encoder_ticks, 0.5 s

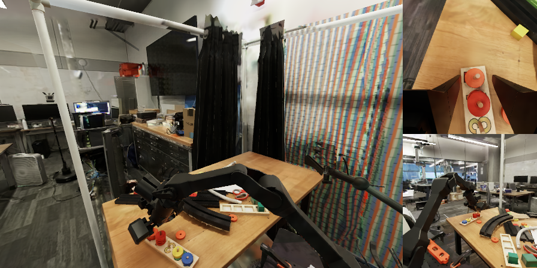R joints 29 135 115 -39 14 21, 526 241 62, 55 3 -83, 7 -100 0, 48. Camera 49 460 524, 69 -68 -24, -71 -71 -2
2373,3583,3353,1604,2202,2285,48

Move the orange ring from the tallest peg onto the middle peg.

2370,3607,3383,1605,2200,2275,50
